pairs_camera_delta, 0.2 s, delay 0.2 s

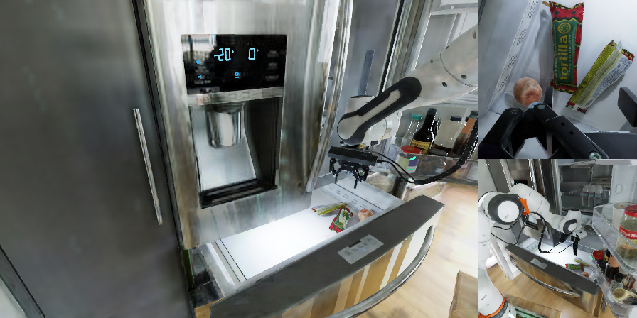R 425 100 923, 4 90 43, -81 -22 54, 68. Camera 747, -2 -90 -43

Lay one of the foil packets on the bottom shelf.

position x=+1 y=+68 z=+15 rotation rx=-2.9 ry=+1.0 rz=-1.3 grip=-1
